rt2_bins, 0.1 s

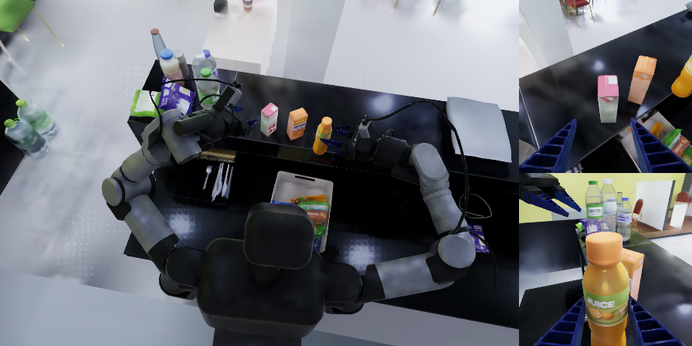R 451 -159 530, 35 93 -13, 94 -35 1, 44. L 460 88 582, 70 -54 -47, -61 -79 -1, 60. Camera -132 10 1352, 46 3 -89, 10 -100 2

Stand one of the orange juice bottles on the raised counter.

0 132 127 130 129 128 128 182 128 128 128 128 128 128 106
